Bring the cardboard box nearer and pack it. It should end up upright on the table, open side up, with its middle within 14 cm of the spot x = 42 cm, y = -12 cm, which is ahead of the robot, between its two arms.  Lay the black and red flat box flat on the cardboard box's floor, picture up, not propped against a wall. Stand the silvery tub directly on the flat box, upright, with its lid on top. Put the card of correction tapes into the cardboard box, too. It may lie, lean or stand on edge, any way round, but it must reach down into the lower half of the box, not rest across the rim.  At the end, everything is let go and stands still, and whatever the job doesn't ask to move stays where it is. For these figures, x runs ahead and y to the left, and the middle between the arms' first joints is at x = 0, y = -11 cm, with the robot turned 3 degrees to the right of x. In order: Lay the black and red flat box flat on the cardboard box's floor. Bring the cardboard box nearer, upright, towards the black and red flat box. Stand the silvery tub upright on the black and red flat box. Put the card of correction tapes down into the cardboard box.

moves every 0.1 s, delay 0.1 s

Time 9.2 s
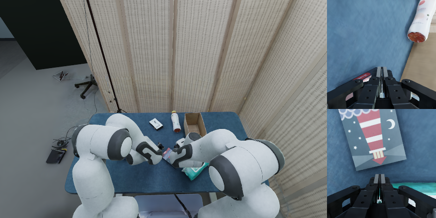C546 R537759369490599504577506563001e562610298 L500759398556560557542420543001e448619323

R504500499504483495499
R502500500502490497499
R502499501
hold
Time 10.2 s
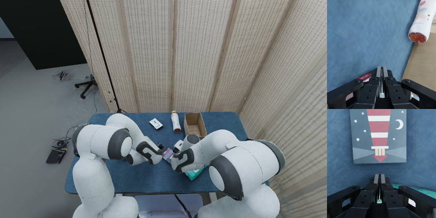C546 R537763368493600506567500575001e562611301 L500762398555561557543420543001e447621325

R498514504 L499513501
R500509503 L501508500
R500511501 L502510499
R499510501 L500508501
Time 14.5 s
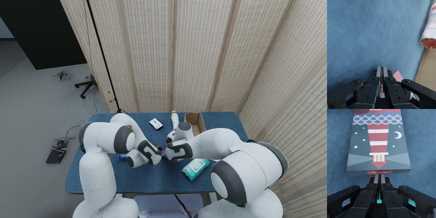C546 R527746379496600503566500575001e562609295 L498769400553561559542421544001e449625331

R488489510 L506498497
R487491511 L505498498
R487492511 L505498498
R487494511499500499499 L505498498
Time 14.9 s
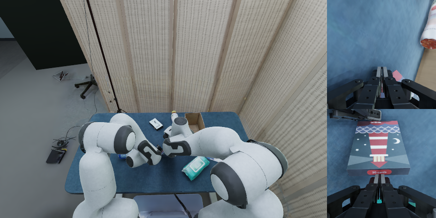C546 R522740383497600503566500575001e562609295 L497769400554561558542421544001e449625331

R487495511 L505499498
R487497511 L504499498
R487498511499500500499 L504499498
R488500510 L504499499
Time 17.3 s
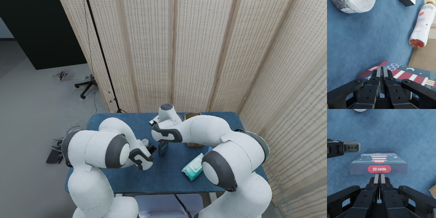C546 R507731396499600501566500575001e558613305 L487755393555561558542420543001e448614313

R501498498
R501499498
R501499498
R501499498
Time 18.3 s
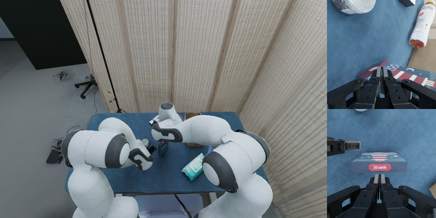C546 R507731396499600500566500575001e559612304 L487755393555560558542420543001e448614311

R517485510500505499540 L499474511501504506540
R525486516500507499540 L498464515501504508540
R526494517500507500540 L500467512500504508538
R527500518500507500539 L500471510500506509529
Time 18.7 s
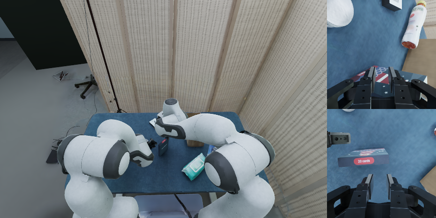C546 R516726401500600500573500569029e560612304 L486743398552565555553425539029e450611303

R527498519500507500531 L500469513501507509522
R527496519500507500522 L501471510501508512513
R526497518500507500514 L504476507500510514505
R526498518500507500505 L506483504500511515500
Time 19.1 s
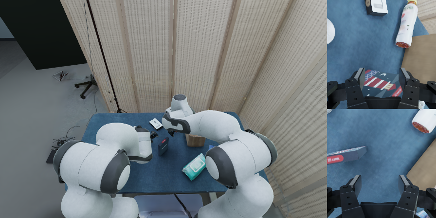C546 R528724409499600501580500560060e562613307 L487732402547573550570435530050e452609296

R526498518499508500500 L506488502500512514500
R527497519499508500500 L505495498499512514500
R527497520500507500500 L507497497499512514500
R527497519500507500500 L507498496499512514500
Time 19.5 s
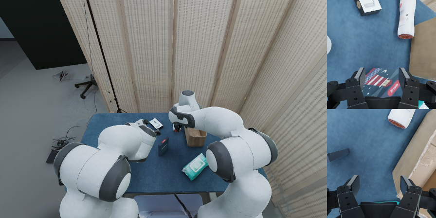C546 R539723417499600501586500551060e564614310 L489728403539583541586452515050e453609293

R526498518500507499500 L507499496499513513500
R526497518500507499500 L506499497499513513500
R527497518500508499500 L505498498498513512500
R528497518500508500500 L507498497498514512500
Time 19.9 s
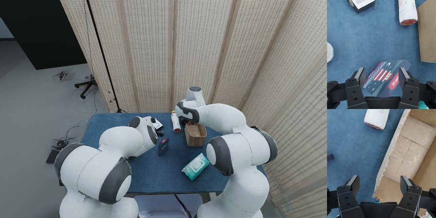C546 R550722424500600501591500541060e566615315 L493729401530590532595469497050e454609292

R528497519500507500500 L507497498498514511500
R527498519499507500500 L507498498497514511500
R527498519499507500500 L507498498497514511500
R527497520500507500500 L508498499496515510500
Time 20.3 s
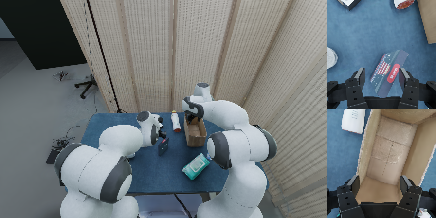C546 R562720432499600500595500531060e568618320 L496728400521595522596485476050e454609293

R527497519500508500500 L508498499496515510500
R525497517500507499500 L508499499496514509500
R522498516499506499500 L507498500497512507500
R516499512499505500500 L505499499497509505500
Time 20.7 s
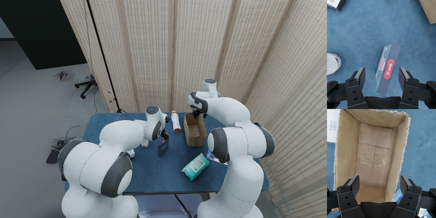C546 R573719439500600501598500521060e570621325 L499728399512599512590495456050e454610297

R513499510500504500500 L503499500497507504500
R512499509500503500500 L504499500498507504500
R511499507500503499500 L505499500498506503500
R509500507 L504498499498505502500
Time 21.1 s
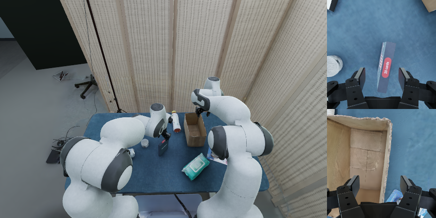C546 R578718443500600500599500516060e572623328 L500728399507599508585498447050e453610300

R506500506500502500500 L503499499499504502500
R506500505 L503499500499504502500
R506500504 L503500500499503501500
R503500502 L505498500497507503500
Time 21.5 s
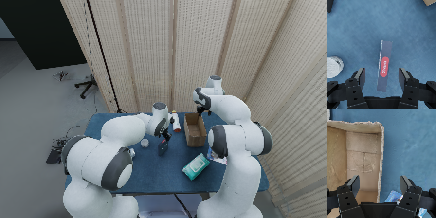C546 R581718444499600501599501514060e572624329 L501728399505600505582499443050e453611301

L506498499496512505500
L507498499496510504500
L504499500498504501500
hold
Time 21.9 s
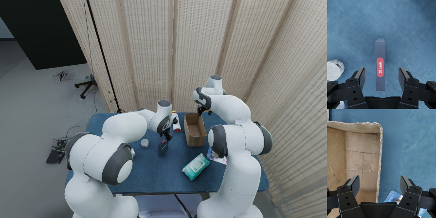C546 R581718444499600500599501514060e573624329 L502727398500600500574500433050e453612304

hold
hold
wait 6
R500512496500503499500 L500511501
R501524492500505499500 L499521502500499500500
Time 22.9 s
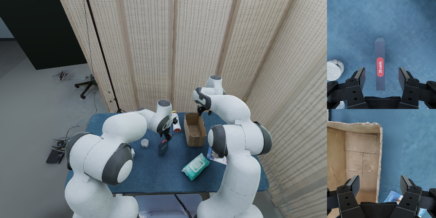C546 R581719444500600500599500512060e572624330 L502728398500600500574500433050e453612306

R501532491501504500500 L500527502
R502527493501503500500 L500522502
R501513496 L501510501
R500511498 L500510501
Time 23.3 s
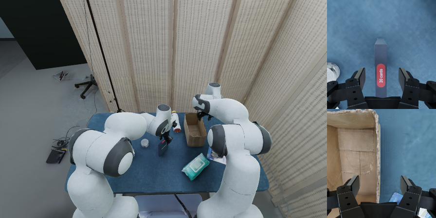C546 R581730441500600500600500507060e572625331 L502737398501600500575499434050e452614311

R500513500 L500513501
R500516500 L500515501
R500509501 L501509502
R500504500 L501501502
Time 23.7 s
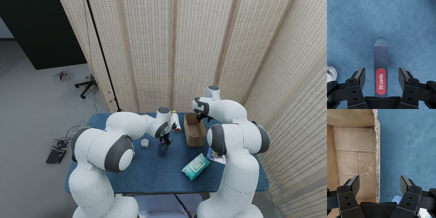C546 R581735441500600500600500507060e572626332 L502741398501600500575499434050e452615314

R500505499
R500508499
R500509500
R500507501
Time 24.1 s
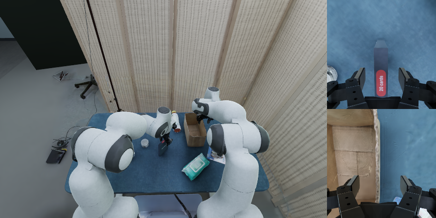C546 R581738440500600500600500507060e572627333 L502741399501600500575499434050e452615314

R499507501
R499504500
hold
hold
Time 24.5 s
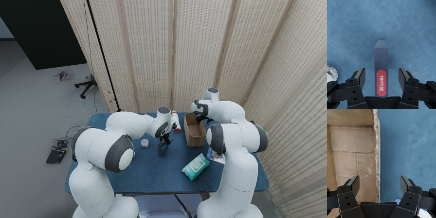C546 R581740441500600500600500507060e572627333 L502741399500600500575500434050e452615314

hold
hold
hold
hold
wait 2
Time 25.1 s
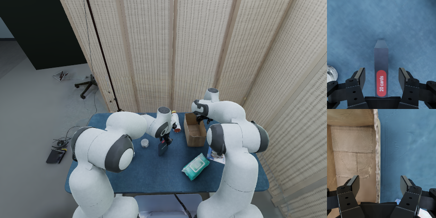C546 R581739441500600500600500507060e573627333 L502741399500600500575500434050e452615314

R501500500500500500460 L500500500500500500460
R501500500500500500460 L500500500500500500460
R500500500500500500460 L500500500500500500460
R499501500500500500460 L500500500500500500462
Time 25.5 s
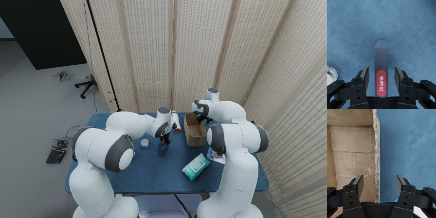C546 R581739441500600500600500507039e573627333 L502741399500600500575500434029e452615314

R500500500500500500461 L500500500500500500471
R501500500500500500470 L500500500500500500479
R501485501500500500479 L498487499500501500484
R500472500500500500488 L497474499501502500485
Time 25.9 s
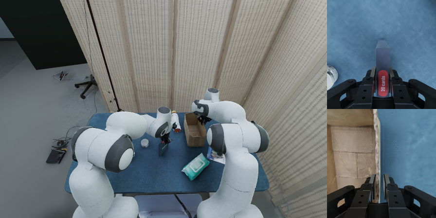C546 R581738441500600501600500507004e573626332 L502740399500600500574500433015e452614311

R497463497 L489465499502506500485
R494466494 L482469498503510501490
R487476489 L477477497504511500490
R481481484 L476479498505512500490
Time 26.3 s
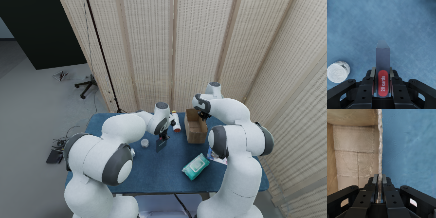C546 R579724439500600501600500507004e572622326 L496728398499600504565504424015e453611301

R476485479 L477477498505513500490
R476487478 L476477498504513501490
R476491478 L476477498504513501490
R476494478500501500496 L476477498504514501490
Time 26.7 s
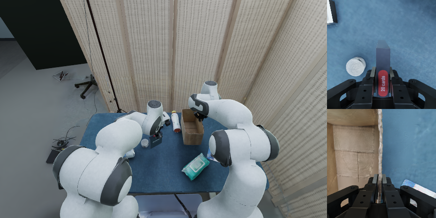C546 R569718430500600500600500507004e570617317 L486718398499599511549510413015e455609288

R475496479 L477476497504514501490
R475497479 L477476497504513501490
R475498478 L477476498505513501490
R475498478500501500496 L477477497505513501490
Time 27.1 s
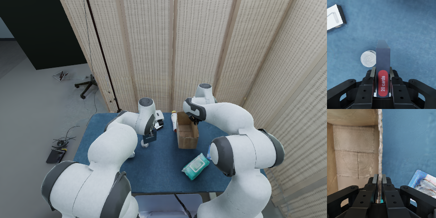C546 R558717420500600500600500507004e568613309 L476708397499598517529517406015e455609277

R475499478 L477478497504513502490
R475500479 L478477497504513502490
R475501479 L477476498505513502490
R474502479 L477476497505513503490
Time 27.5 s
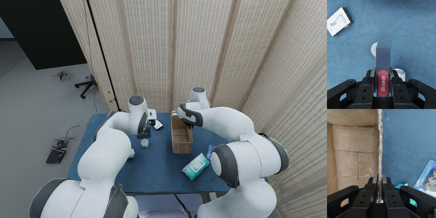C546 R547717411500600500600500506004e566611302 L466699396499597524510524403015e455609268

R474504479500501500496 L487487497502507501490
R474506479 L498496499
R476509480 L503501501
R477511480 L501499502
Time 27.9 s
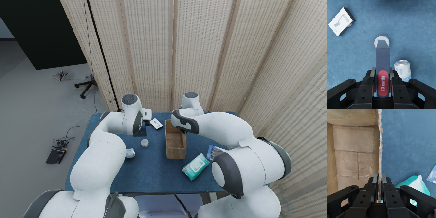C546 R537720402500600500600500506004e565610297 L463696396499597525503525403015e454610264

R477515481 L500498501
R477517482500501500496
R479519484
R483517486
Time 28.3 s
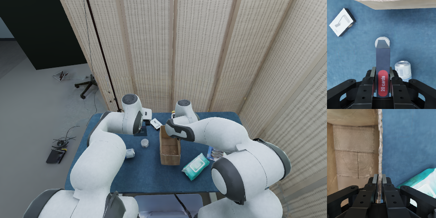C546 R528727393501600500600499505004e564609295 L463696396499597525504525403015e454610265

R490511492
R493511496
R495512498
R494515497
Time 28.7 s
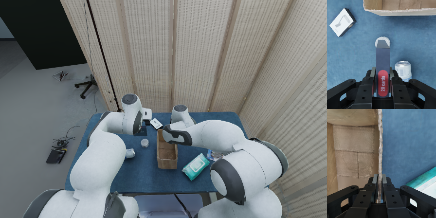C546 R525732390500600500600500505004e563610296 L463696396499597526504526403015e454610264

R496509499
R499505501
R500506501
R500509501
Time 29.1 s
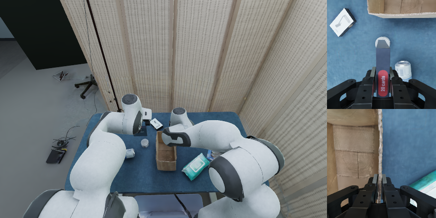C546 R524735390500600500600500505004e562610298 L463696396499597526504526403015e454610264

R500508501
R500507501
R500506501
R500506501
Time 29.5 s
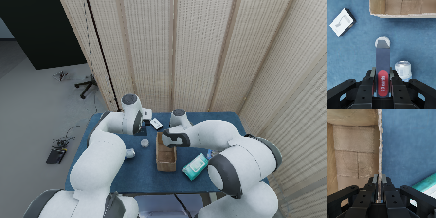C546 R524738389500600500600500505004e562611300 L463696396499597526504526403015e454610264

R500502502
hold
hold
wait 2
R500500500500501500540
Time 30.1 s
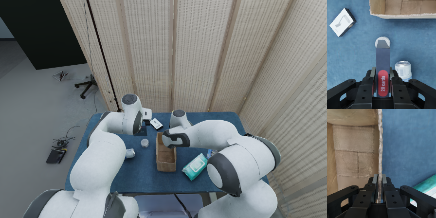C546 R524739390500600500600500505004e561611301 L463696396499597526504526403015e454610264

R500500500500501500540
R500498500500500500540
R500497500500500500540
R500483499500500500540
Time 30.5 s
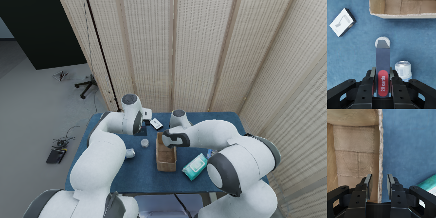C546 R524739390500600500600500504027e562611300 L463696396499597526504526403015e454610264

R500470499500500500540
R507465499499505499540
R514472498498510498536
R523488500499515497528
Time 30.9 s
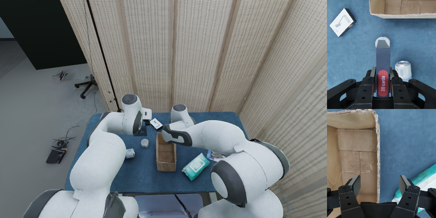C546 R526726390502600499600498497066e563609294 L463696396499597526504526403015e454610264

R527496500499517496519
R528501499499518495510
R527501500499518495500
R526502501500517495500 L514500500
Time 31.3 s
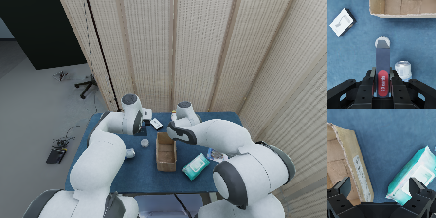C546 R538725391508600497595491470085e565609293 L463696396499597526504526403015e454610265

R526504500500517495500 L528501500
R526507500500518494500 L538501501
R526509500500518494500 L535502503
R526511501501517494500 L531502504
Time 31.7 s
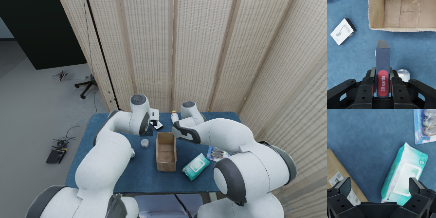C546 R548727391514599494584485449084e565609294 L475696396499597526503526403015e455610266

R527512502501517494500 L532502503
R527514501501518494500 L533501503
R526515501502518494500 L533501503
R526515502503517494500 L533501503
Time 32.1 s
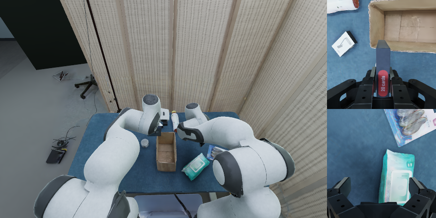C546 R560733392522597491563479425084e567610299 L490697397500597526503526403015e457609271

R526515502503517494500 L533502503
R526515501502517494500 L532501503
R526515502503517494500 L532502503
R526514502503516493500 L518501502
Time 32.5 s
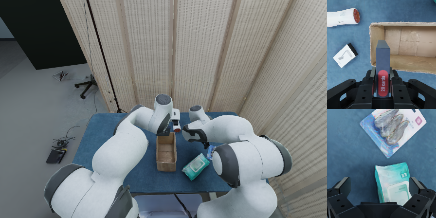C546 R571740393528595488539477411084e568611305 L504697398500597526503526403015e458609275

R526515501504516493500 L504500502
R526515502504517493500 L495500502
R526515502504517493500
R527515502504516493500
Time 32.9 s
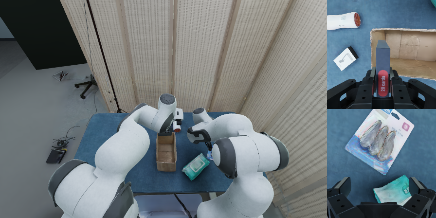C546 R583746393534593485513480403084e570614311 L505697398499597526504526403015e458609277

R526515502505516493500
R526515502505516493500
R526514502505516493500
R524513502505514493500
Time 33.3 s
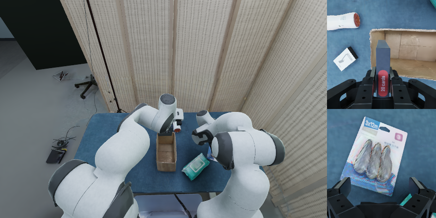C546 R594752394540590482486487402084e571616317 L505697398499597526504526403015e458609277

R520511502504512494500
R515509501504510495500
R507505502502505497500
R506504500502503498500
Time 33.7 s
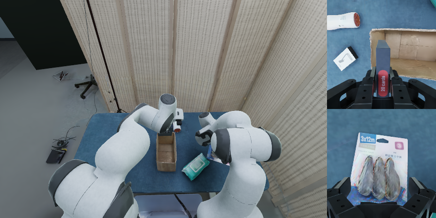C546 R601756395544588481472493404084e572619321 L505697398499597526504526403015e458609277

R506504500502505498500
R509505500502505498500
R507506501502504498500
R505504501502504498500
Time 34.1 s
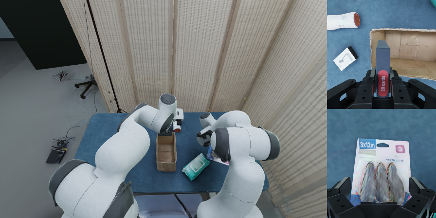C546 R604758396545587480466497406084e573620323 L505697398499597526504526403015e458609278

R505504501502504498500
R506504501501503498500
R504503501501502499500
R501502500
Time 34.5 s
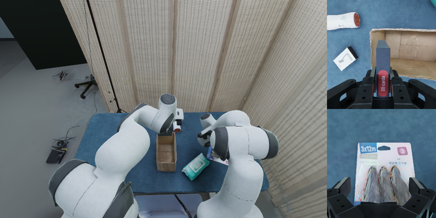C546 R607759396547586480461499408084e573621324 L505697398499597526504526403015e458609278

hold
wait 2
L501514499503500500490
L501528498505501500490
L501538497506501500490
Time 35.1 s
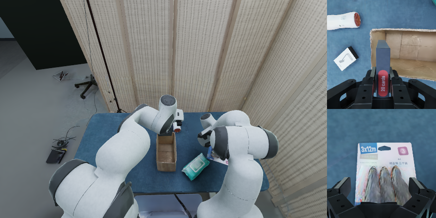C546 R606759396547586480461500408084e573621325 L506703398499596529503529404015e458609278

L501535499505501500490
L501530501506501500490
L502532499506501500490
L500534498505501500490
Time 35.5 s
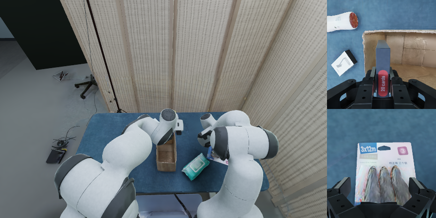C546 R606759396546586480461500408084e573621325 L506717397499593536501536407015e459609283

L501533500505501500490
L501530503504500499490
L501527503
L500516502
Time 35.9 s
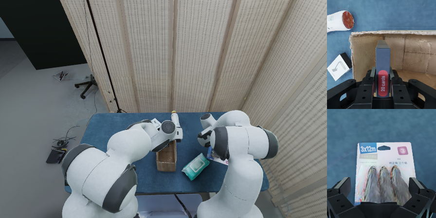C546 R606759396546586480461500408084e573621325 L507730397500592540501540408015e458610292

L500512503
L501513502
L501517502
L500512504
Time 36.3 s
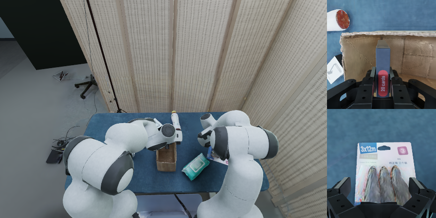C546 R606759396546586480461500408084e573621325 L507736398500592540501540408015e454611301

L499507503
L501506500
L501508500
L500507502
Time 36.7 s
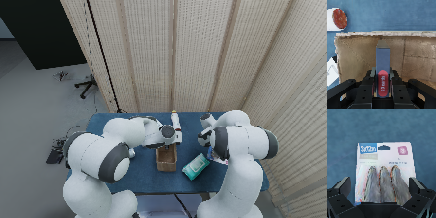C546 R606759396546586480461500408084e573621325 L507739399500592540501540409015e450612307

L499507502
L500507501
L501505500
L501503500
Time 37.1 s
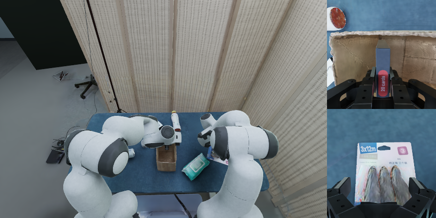C546 R606759396546586480461500408084e573621325 L507741400500592540501540408015e449613310

hold
hold
hold
hold
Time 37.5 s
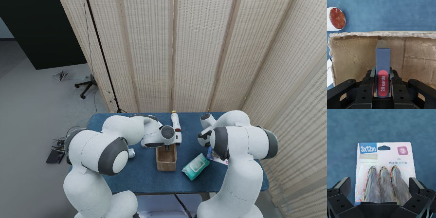C546 R606759396546586480461500408084e573621325 L507741400500592540501540409015e449613311

L500500499501501501540
L500500499501501501540
L500500500500500500540
L499500500500500500540
